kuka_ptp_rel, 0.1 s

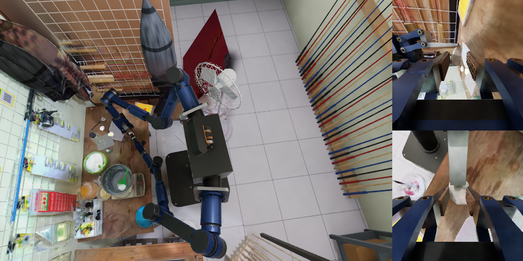R joints 160 -129 -90 -53 108 -156, 419 -322 109, -17 32 -93, 90 45 -1, 28. L joints -153 -116 41 55 -21 143, 406 -292 105, 42 -87 -27, -10 25 -96, 30. Camera 47 254 1516, -7 -34 -94, -98 19 0

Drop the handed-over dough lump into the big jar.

R: GRIP(26.2)
L: PTP_REL {A1 0.11, A2 -1.67, A3 -2.73, A4 2.70, A5 0.52, A6 -2.79}
L: GRIP(29.4)
